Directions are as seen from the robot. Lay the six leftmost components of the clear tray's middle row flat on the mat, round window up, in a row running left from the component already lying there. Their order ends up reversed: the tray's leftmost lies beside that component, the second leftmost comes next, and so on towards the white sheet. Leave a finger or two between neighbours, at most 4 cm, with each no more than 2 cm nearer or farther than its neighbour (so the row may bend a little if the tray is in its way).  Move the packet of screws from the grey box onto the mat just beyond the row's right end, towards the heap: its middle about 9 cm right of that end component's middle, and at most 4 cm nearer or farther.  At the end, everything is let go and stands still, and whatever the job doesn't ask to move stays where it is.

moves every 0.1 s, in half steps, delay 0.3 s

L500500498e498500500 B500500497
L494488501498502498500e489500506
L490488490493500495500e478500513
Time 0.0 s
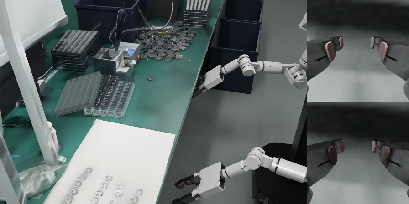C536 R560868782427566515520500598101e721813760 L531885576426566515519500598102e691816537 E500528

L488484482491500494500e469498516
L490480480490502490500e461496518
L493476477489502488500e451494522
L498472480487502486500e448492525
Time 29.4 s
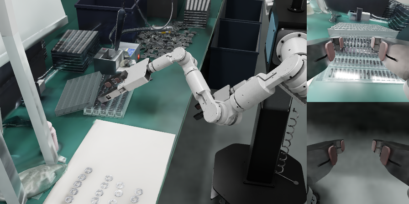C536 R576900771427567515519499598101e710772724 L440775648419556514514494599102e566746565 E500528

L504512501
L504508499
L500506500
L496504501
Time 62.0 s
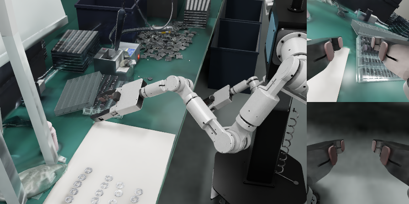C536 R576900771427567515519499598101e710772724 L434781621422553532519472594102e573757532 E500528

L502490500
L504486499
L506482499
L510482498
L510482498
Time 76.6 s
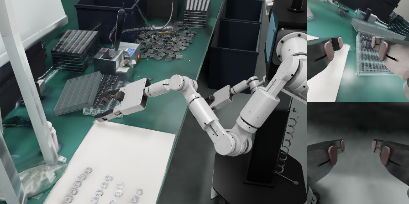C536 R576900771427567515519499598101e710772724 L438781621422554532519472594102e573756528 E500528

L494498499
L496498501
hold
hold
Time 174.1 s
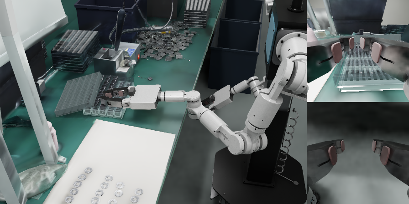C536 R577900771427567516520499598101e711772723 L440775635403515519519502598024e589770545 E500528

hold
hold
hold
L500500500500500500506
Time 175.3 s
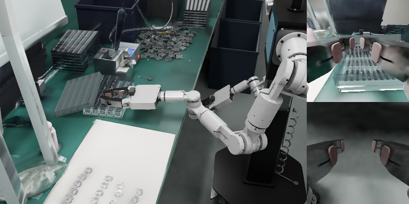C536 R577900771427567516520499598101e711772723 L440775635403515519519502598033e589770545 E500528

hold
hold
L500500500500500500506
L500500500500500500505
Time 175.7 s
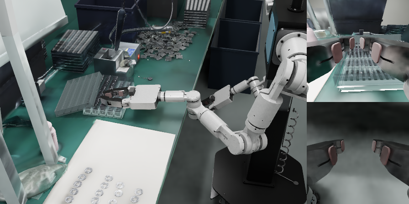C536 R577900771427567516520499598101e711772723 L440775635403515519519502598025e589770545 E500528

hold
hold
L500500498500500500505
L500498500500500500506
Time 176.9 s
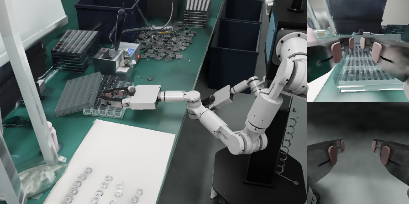C536 R577900771427567516520499598101e711772723 L440775635403515519520502598034e589770545 E500528

hold
hold
L500500500500500500505
hold
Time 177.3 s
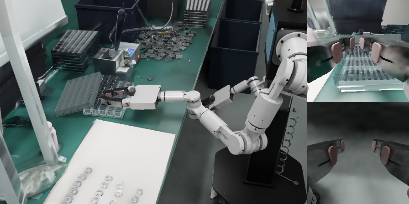C536 R577900771427567516520499598101e711772723 L440775635403515519519502598028e589770545 E500528

hold
hold
hold
L500500500500500500506
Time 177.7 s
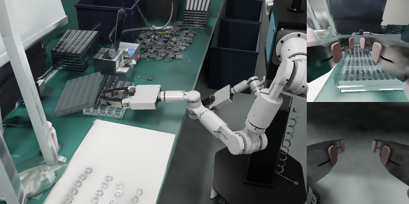C536 R577900771427567516520499598101e711772723 L440775635403515519519502598026e589770545 E500528

hold
hold
hold
L500500498500500500505
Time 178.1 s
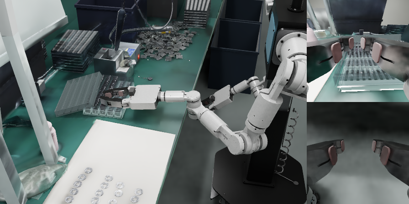C536 R577900771427567516520499598101e711772723 L440775635403515519519502598030e589770545 E500528

L500500500500500500505
hold
hold
hold
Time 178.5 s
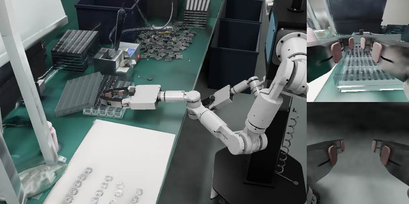C536 R577900771427567516520499598101e711772723 L440775635403515519520503598033e589770545 E500528

hold
L500498500500500500505
L500500500500500500505
hold
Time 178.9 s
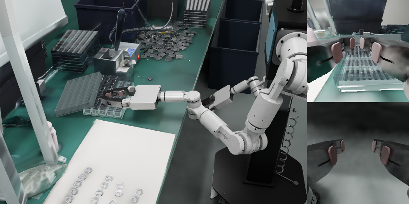C536 R577900771427567516520499598101e711772723 L440775635403515519519503598027e589770545 E500528

hold
hold
hold
L500498500500500500506
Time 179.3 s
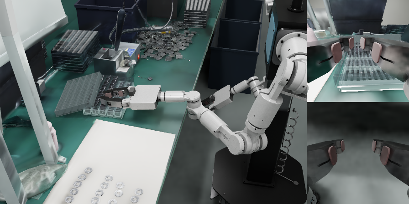C536 R577900771427567516520499598101e711772723 L440775635403515519519503598026e589770545 E500528

hold
hold
L499500496
L499502494500500500505
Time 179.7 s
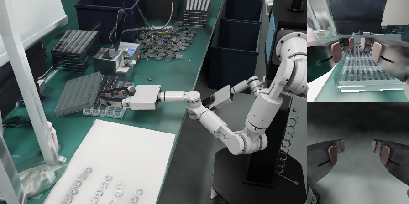C536 R577900771427567516520499598101e711772723 L440775635403515519519503598029e589770545 E500528

L499500496500500500505
L500502498
L498504500
L498504500
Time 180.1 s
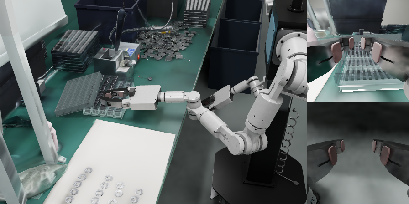C536 R577900771427567516520499598101e711772723 L440775635403515519520503598031e589770544 E500528

L500502500500500500506
L500500500500500500505
hold
hold
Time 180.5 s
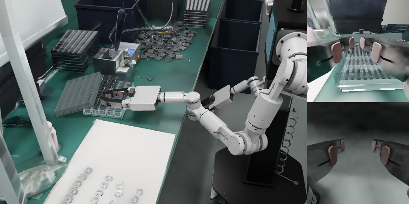C536 R577900771427567516520499598101e711772723 L439776635403515519520502598034e590770544 E500528

hold
hold
L500500500500500500505
hold
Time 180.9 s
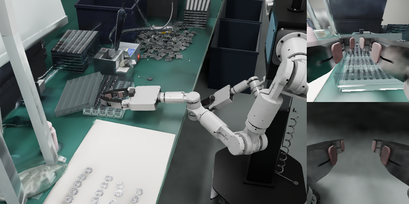C536 R577900771427567516520499598101e711772723 L439776635403515519520503598027e590770544 E500528

hold
hold
L500500500500500500505
L500500500500500500505
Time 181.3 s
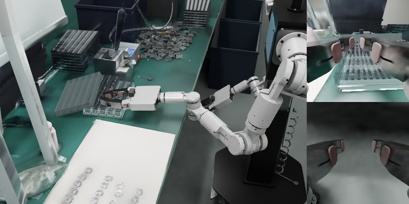C536 R577900771427567516520499598101e711772723 L439776635403515519520502598025e590770544 E500528

hold
hold
L500502500
L498504500500500500506
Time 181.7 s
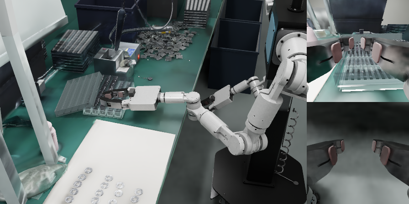C536 R577900771427567516520499598101e711772723 L439776635403515519520502598027e590770544 E500528

hold
hold
hold
hold
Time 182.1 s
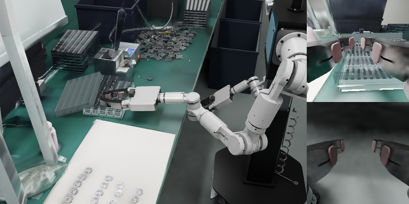C536 R577900771427567516520499598101e711772723 L439777635403515519520503598030e590770544 E500528

L500500500500500500505
L500500500500500500505
hold
hold
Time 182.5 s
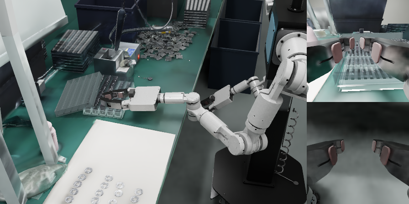C536 R577900771427567516520499598101e711772723 L439777635403515519520503598034e590770544 E500528

hold
L500500500500500500506
L500500500500500500506
hold
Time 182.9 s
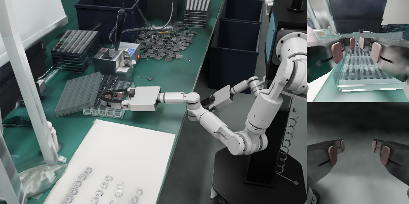C536 R577900771427567516520499598101e711772723 L439777635403515519520503598029e590770544 E500528

hold
hold
hold
L500500500500500500505
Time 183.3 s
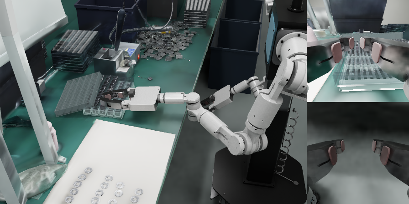C536 R577900771427567516520499598101e711772723 L439777635403515519520503598026e590770544 E500528

hold
hold
hold
L500498500500500500505
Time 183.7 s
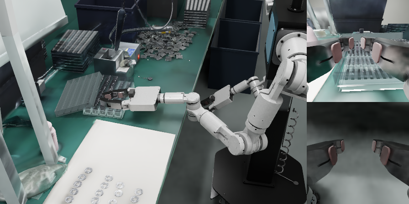C536 R577900771427567516520499598101e711772723 L439777635403515519520503598030e590770544 E500528

L500498500500500500505
hold
hold
hold
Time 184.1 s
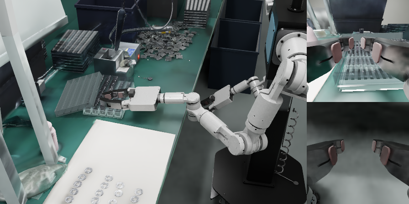C536 R577900771427567516520499598101e711772723 L439777635403515519520503598034e590770544 E500528

hold
L500500500500500500505
hold
hold
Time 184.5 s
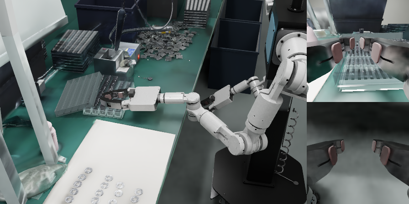C536 R577900771427567516520499598101e711772723 L439777635403515519520503598033e590770544 E500528

hold
hold
L500500500500500500507
hold
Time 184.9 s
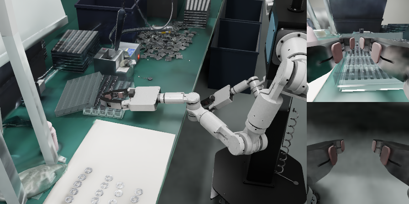C536 R577900771427567516520499598101e711772723 L439777635403515519520503598025e590770544 E500528

hold
hold
hold
L500500500500500500505
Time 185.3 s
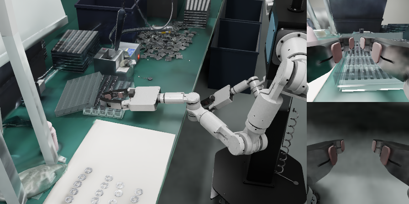C536 R577900771427567516520499598101e711772723 L439777635403515519520503598026e590770544 E500528

hold
hold
hold
hold
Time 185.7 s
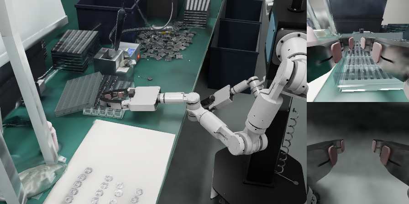C536 R577900771427567516520499598101e711772723 L439777635403515519520503598030e590770544 E500528

L500500500500500500506
L500498500500500500505
hold
hold
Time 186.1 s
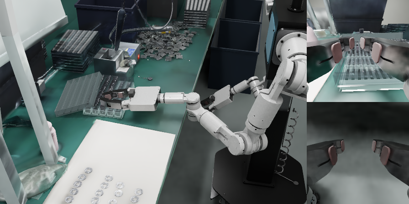C536 R577900771427567516520499598101e711772723 L439777635403515519520503598034e590770544 E500528

hold
L500500500500500500506
hold
hold
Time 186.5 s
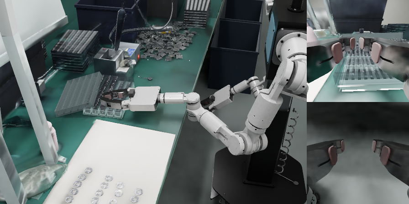C536 R577900771427567516520499598101e711772723 L439777635403515519520503598033e590770544 E500528

hold
hold
L500500500500500500506
hold
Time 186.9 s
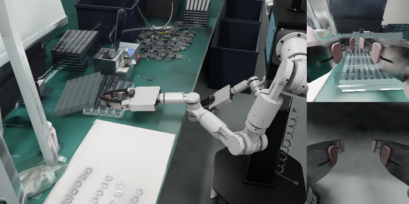C536 R577900771427567516520499598101e711772723 L439777635403515519520503598028e590770544 E500528

hold
hold
L500498500500500500506
hold
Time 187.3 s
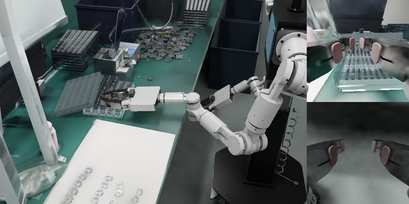C536 R577900771427567516520499598101e711772723 L439777635403515519520503598030e590770544 E500528

hold
hold
L500500500500500500505
L500500500500500500505
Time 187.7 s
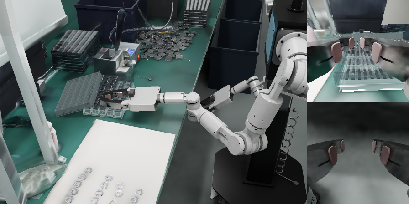C536 R577900771427567516520499598101e711772723 L439777635403515519519503598025e590770544 E500528

hold
hold
hold
L500500500500500500505
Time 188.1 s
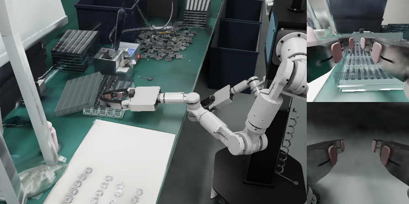C536 R577900771427567516520499598101e711772723 L439777635403515519519503598027e590770544 E500528

hold
hold
hold
hold
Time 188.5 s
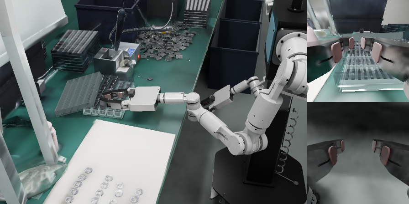C536 R577900771427567516520499598101e711772723 L439777634403515519519503598030e590770544 E500528

L500498500500500500506
hold
hold
hold
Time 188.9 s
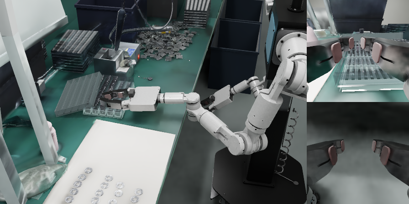C536 R577900771427567516520499598101e711772723 L439777634403515519519503598034e590770544 E500528

hold
L500500500500500500506
L500500500500500500505
hold
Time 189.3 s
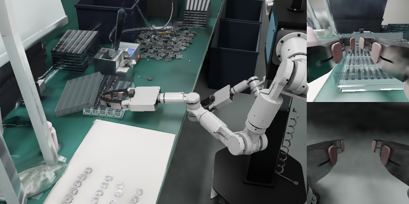C536 R577900771427567516520499598101e711772723 L439777634403515519519503598029e590770544 E500528

hold
hold
hold
L500502500500500500506
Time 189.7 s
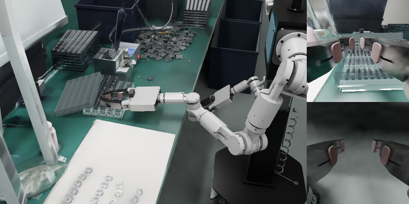C536 R577900771427567516520499598101e711772723 L439777634403515519519503598026e590770544 E500528

L498504500
hold
L500502500
hold
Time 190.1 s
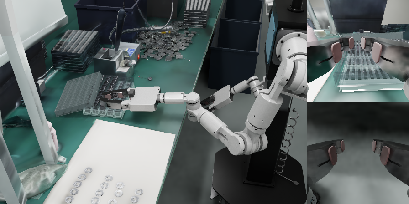C536 R577900771427567516520499598101e711772723 L439777635403515519520503598033e590770544 E500528

L500502500500500500505
hold
hold
hold
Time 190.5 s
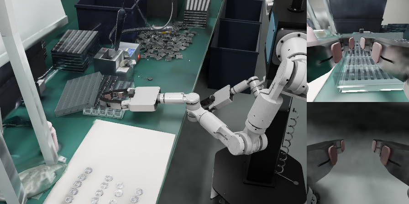C536 R577900771427567516520499598101e711772723 L439777635403515519520503598033e589770544 E500528

hold
L500500500500500500506
L500500500500500500505
hold
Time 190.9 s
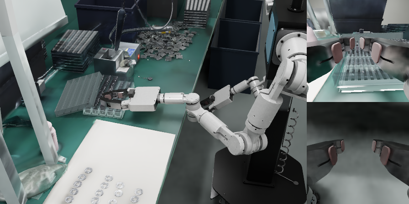C536 R577900771427567516520499598101e711772723 L439777635403514519520503598030e589770544 E500528

hold
L498498502500500500495
L498498502500500500495
L498500500500500500495
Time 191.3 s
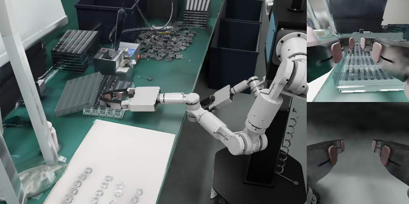C536 R577900771427567516520499598101e711772723 L439777635403514519520503598026e589770544 E500528

L496500501
L496500501500500500505
L496498501
hold
